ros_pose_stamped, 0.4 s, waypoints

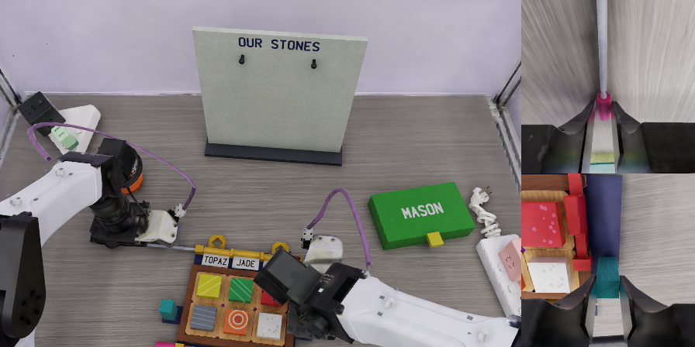R 212 -83 48, 37 -4 -93, -12 -99 0, 22. L 378 274 16, -2 -7 -100, -99 12 1, 14. Camera -11 2 861, 54 -1 -84, -1 -100 1
right_pose: {position: {x: 0.2121, y: -0.0833, z: 0.0478}, orientation: {x: 0.980, y: -0.061, z: 0.188, w: 0.010}}
right_gripper: {position: 0.0219}
left_pose: {position: {x: 0.3783, y: 0.2744, z: 0.0155}, orientation: {x: 0.665, y: -0.746, z: 0.021, w: 0.029}}
left_gripper: {position: 0.0136}

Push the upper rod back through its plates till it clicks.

right_pose: {position: {x: 0.2121, y: -0.0834, z: 0.0479}, orientation: {x: 0.980, y: -0.061, z: 0.188, w: 0.010}}
right_gripper: {position: 0.0000}
left_pose: {position: {x: 0.3795, y: 0.2595, z: 0.0175}, orientation: {x: 0.663, y: -0.748, z: 0.025, w: 0.025}}
left_gripper: {position: 0.0000}
